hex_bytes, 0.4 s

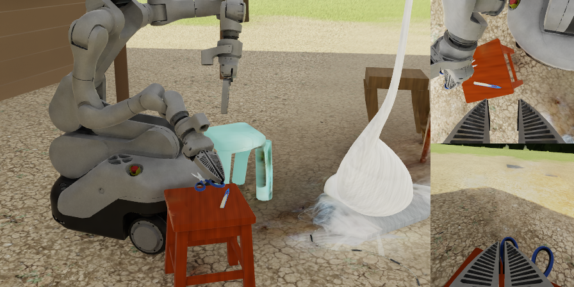R 14 613 1366, 50 51 -70, -80 -5 -60, 6. L 32 468 1626, -8 95 -30, 7 31 95, 50. Camera 1060, 0 34 94, 100 0 0

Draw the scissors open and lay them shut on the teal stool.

A2042A542C31A3B3EAFFF800800800800800800942
